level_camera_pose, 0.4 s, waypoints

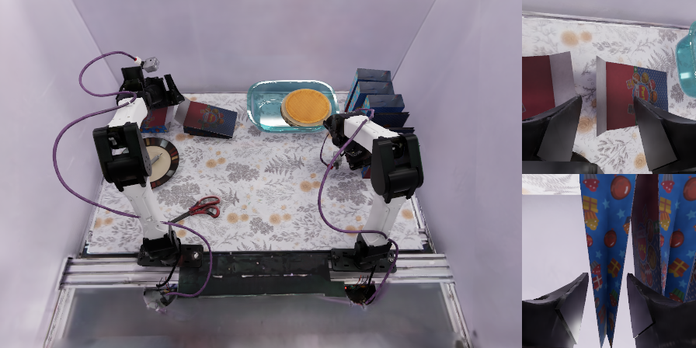R 419 811 537, 74 67 3, -3 -1 100, 45. L -305 783 756, 30 53 79, 93 -36 -11, 66. Camera 942, 1 87 49, 100 -1 0
R605703384574567503497499600045 L424696439530553579593464489066

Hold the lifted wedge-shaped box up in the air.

R602700383574567502498499600048 L424696439530553579593464489065
